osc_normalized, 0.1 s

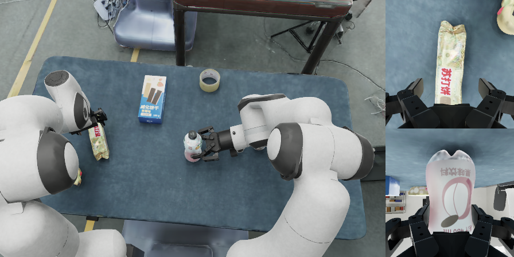R 426 -16 82, -20 94 -29, -98 -21 0, 60. L 461 380 109, -1 -2 -100, -46 89 -1, 82. Camera -22 -35 1162, 44 2 -90, 8 -100 1

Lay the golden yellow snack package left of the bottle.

[0.000, 0.000, 0.000, 0.000, 0.000, 0.000, 0.51, 0.000, 0.000, 0.000, 0.000, 0.000, 0.000, -0.92]
